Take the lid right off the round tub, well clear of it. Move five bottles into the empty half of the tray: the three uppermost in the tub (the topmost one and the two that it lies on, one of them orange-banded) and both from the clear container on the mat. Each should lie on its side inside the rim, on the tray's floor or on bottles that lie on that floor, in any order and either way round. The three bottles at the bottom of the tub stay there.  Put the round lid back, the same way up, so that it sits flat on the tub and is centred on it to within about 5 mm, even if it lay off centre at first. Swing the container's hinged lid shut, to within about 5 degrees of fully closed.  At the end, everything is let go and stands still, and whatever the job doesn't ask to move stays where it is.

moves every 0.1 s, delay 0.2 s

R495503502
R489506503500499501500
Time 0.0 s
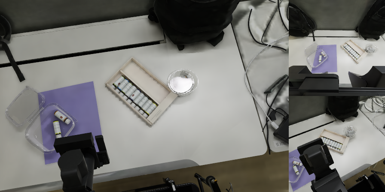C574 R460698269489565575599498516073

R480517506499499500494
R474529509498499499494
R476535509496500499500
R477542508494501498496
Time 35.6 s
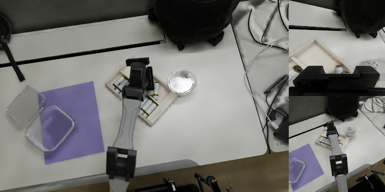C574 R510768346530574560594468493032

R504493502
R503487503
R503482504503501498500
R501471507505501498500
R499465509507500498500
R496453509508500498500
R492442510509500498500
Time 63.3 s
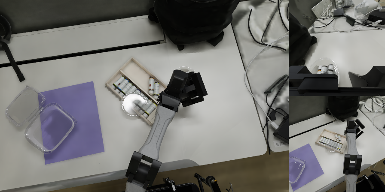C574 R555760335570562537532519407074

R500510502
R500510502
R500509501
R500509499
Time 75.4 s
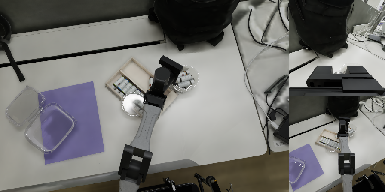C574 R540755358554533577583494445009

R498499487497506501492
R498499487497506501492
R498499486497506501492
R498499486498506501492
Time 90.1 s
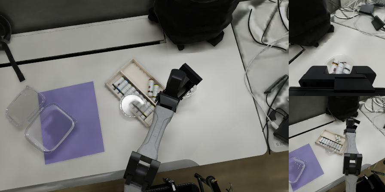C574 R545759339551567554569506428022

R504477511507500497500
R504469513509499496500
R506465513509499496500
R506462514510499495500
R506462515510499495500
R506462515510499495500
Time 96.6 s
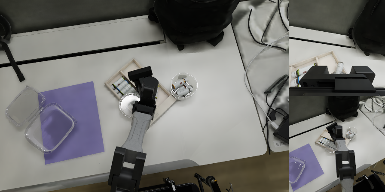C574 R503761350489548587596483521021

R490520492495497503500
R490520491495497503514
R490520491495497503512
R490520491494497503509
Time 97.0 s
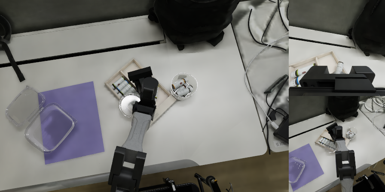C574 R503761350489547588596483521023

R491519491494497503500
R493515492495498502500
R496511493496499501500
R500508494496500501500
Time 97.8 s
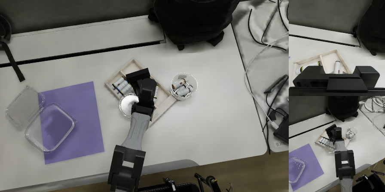C574 R499765349484549585596487526032

R503499501
R503497502
R502497502
R502497502
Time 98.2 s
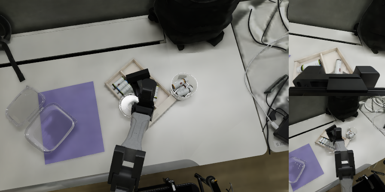C574 R499767348484551584596488526032

R502497502
R502497502
R502497502
R502497502
R502497502
R502492503502501499500
R501486504503501499500
R501473505505500499500
R500461507506500499500
R499446506507500499500
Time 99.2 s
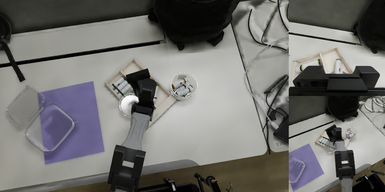C574 R500767348485552584596487525032

R498431505508501499500
R503424501508505501500
R508424497507508502500
R517441489505515506500
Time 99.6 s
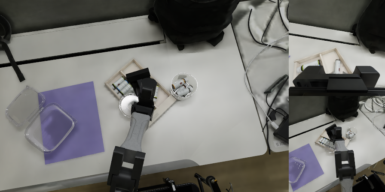C574 R501760347487551585596485523032

R524461481503520509500
R532478475501524511500
R536483475501527511500
R538478479503528511500
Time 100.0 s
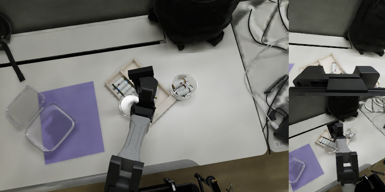C574 R506751342497551586599490509032

R536468482506528510500
R535462484508528510500
R535460484509528509500
R535463485509527509505
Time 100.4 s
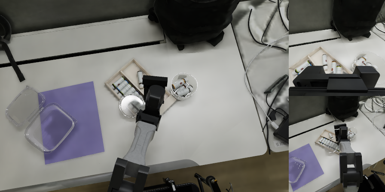C574 R517755333516557580598499482032

R532467486508525508505
R525470489507521507500
R519472490506517506500
R514473490505514506500
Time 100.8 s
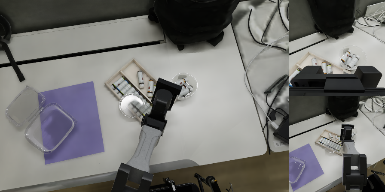C574 R528753328532557576590506458036

R511474491505512505500
R510474492505511504500
R509474493505509504500
R506474496505507503500
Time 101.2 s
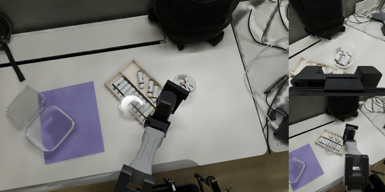C574 R532753325539559571584509447036

R506474496505506503500
R506473496505506502500
R507472496506507502500
R506471498506506501500
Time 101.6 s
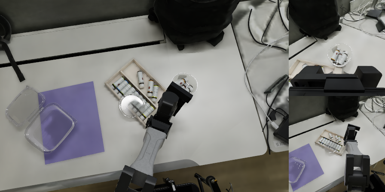C574 R534753323541561568581510442036

R504471500506504501500
R502472501506502501500
R501473502506502501500
R501472502506501500500
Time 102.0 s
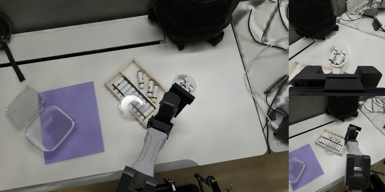C574 R535753321543561566578511439036

R500472503506501500500
R500474503506501500500
R500482502504500500500
R500494501
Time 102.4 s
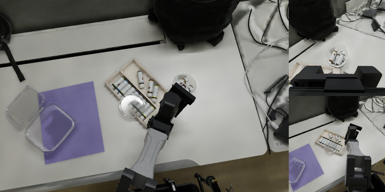C574 R535748322544559568578513438036

R499505500
R498508499
R498508500
R498508500
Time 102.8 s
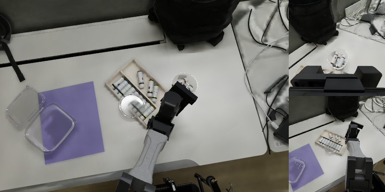C574 R536744322545557569577514438036

R499506500
R499506500
R499506500
R499506500
R499506500
R502505505
R504504510
R510501522
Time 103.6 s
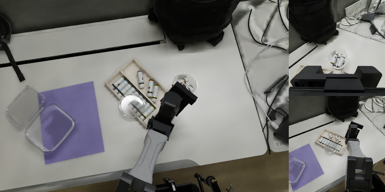C574 R536745322544557569577514438036

R515494532
R518488538
R518488536
R516493528
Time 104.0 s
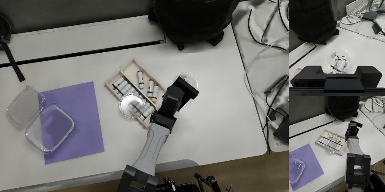C574 R539747331544557569577515438036

R513498521
R509503513496500502500
R507504509496500502500
R505503505496500501500
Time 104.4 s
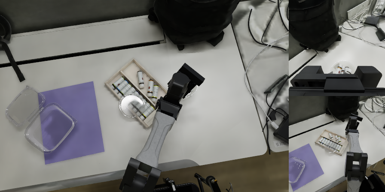C574 R544744342545555571578516439036

R504501503496500501500
R504501503
R504501504
R504508502
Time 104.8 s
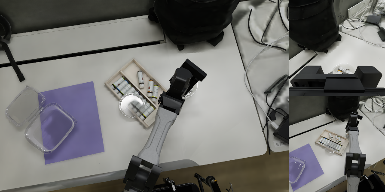C574 R546745344544557569577515439036

R504515501
R503524500
R504528501
R503520501
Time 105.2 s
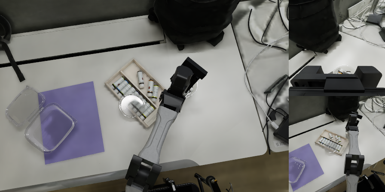C574 R547749346544558569577515438036

R504515503
R505511505503500498500
R505507506503500498500
R505509505503500498500
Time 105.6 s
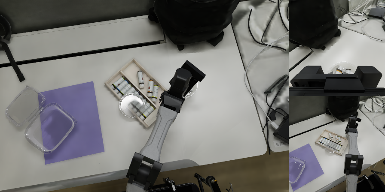C574 R546756345543561567577514438036

R505507505503500498500
R505505505503500498500
R505503505503500498500
R505506504
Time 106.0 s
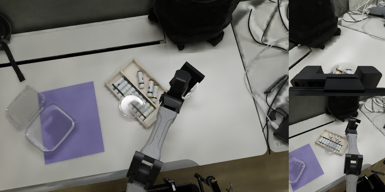C574 R547759346543560567577514438036

R505509503
R505508503
R503509503
R502509503
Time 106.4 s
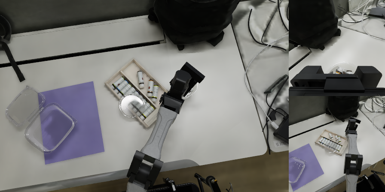C574 R548761346544559568577515438036

R501508502
R501508501
R501509500
R501509500
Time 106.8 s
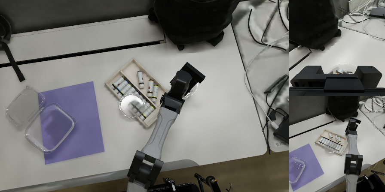C574 R548761347543558569578516439036

R501509500
R501508500
R500508499
R500508498
R500509497
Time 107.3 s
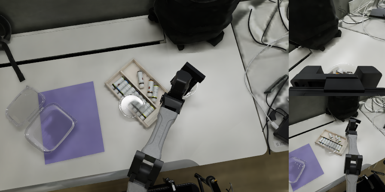C574 R548761348543557570578516439036

R500508497
R499508497
R499508497
R499508497
R500508497497501500495
R500508497497501500495
R499508496497501501490
R496503495497500502490
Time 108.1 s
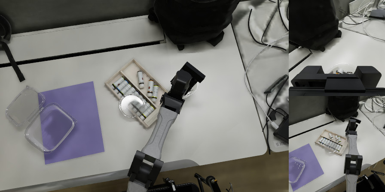C574 R549762349545556570578515439027

R496502495497500502495
R496501496498500502490
R497500496498500502495
R497500496498500502495
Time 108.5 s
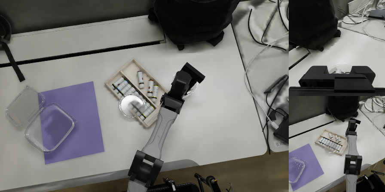C574 R549763348545556570577515438021

R497500496497499502490
R497501496497499502495
R497500496498499502495
R498500499499499501495
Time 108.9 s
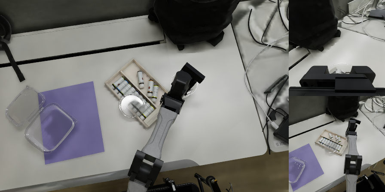C574 R549763348545557569577514438020

R498500499500500501505
hold
hold
hold
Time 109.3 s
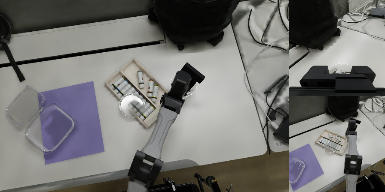C574 R548763347544558568577514438020

hold
hold
R500498502
R501495502501500499500
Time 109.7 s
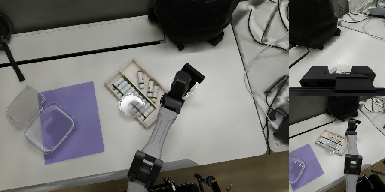C574 R548763347544558568577514438020

R502486504503500499500
R503477507505500498500
R504463509508500497500
R505448512510500495500
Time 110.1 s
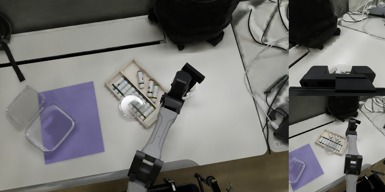C574 R548763347544559568577514438020

R506435513512500494500
R507422516515500493500
R508422518516500493500
R510423521517500492500
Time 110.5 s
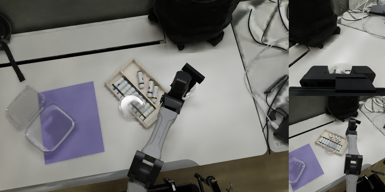C574 R547763345543562566577514438020

R511425524518500491500
R512425525519500491500
R512427526520500491500
R513429527520500491500
